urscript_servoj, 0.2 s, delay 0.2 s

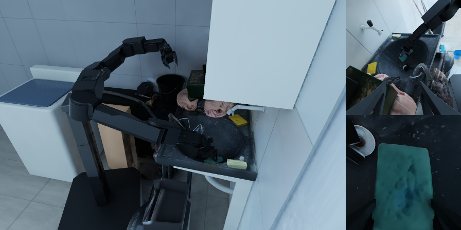R joints -74 20 110 -36 -61 13 40, 667 -272 -113, 45 -17 -87, 67 -58 46, 67. L joints 109 -51 -98 75 82 -59 -16, 497 171 325, 23 -88 -42, -95 -10 -31, 50. Camera 316 -1114 826, 11 82 -56, 99 -14 0
servoj([-1.2878, 0.3559, 1.9115, -0.6273, -1.0574, 0.2322, 0.6972]) # right
rq_move(84) # right
servoj([1.9088, -0.8906, -1.7025, 1.3148, 1.4321, -1.0358, -0.2756]) # left
rq_move(129) # left

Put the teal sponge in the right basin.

servoj([-1.1986, 0.2601, 1.9434, -0.4300, -1.0284, 0.2860, 0.6190]) # right
rq_move(30) # right
rq_move(127) # left
